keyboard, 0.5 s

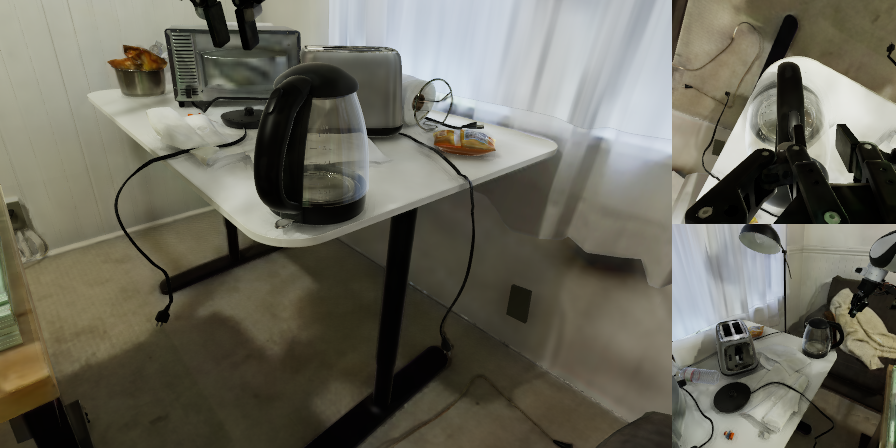R -99 28 443, 11 95 28, -92 0 38, 30. Camera 273, 1 47 88, 100 -3 0

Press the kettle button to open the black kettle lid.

> d14 f22 w13 x30
